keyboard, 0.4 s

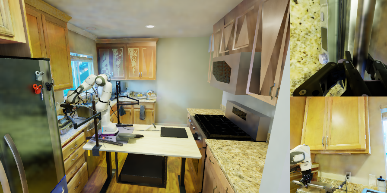R -971 594 1620, -29 96 -2, -96 -29 -1, 20. Camera 772, 0 20 98, 100 0 0

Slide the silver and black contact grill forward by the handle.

> a5 r5 s1 j1 x20
